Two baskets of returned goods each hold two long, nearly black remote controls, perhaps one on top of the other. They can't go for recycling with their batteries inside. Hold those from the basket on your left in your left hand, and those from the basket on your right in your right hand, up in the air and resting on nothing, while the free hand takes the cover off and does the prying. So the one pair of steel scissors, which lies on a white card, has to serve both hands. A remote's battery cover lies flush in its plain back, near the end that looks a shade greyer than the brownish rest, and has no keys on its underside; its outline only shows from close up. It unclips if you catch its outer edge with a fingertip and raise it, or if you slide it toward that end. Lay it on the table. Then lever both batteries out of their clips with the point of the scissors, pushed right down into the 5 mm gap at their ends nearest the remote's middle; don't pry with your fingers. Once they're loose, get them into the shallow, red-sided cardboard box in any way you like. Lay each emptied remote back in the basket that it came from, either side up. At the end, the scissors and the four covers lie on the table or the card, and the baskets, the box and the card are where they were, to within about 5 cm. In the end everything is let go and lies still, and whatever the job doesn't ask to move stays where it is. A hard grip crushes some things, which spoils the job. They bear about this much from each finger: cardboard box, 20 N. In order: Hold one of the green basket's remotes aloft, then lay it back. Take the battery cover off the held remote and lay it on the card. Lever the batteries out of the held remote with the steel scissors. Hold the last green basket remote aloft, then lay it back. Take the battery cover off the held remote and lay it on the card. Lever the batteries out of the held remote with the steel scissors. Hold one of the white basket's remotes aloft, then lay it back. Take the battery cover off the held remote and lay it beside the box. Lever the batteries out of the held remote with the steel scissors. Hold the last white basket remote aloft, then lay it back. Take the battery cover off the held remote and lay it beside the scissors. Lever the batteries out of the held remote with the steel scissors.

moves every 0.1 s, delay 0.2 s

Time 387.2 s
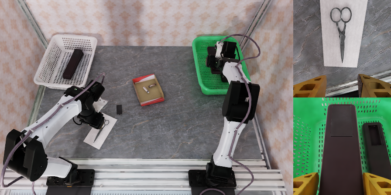C561 R593722432502573569600501495047 L445720336500600499592500461036

R482422496510493501490 L505500506500498497539
R485429499512494501490 L505498506501498497518
R487438500511494501490 L505495506501498497509
R478445492508491503490 L512495513501495493500
R467444485507488504490 L518494520500492489500
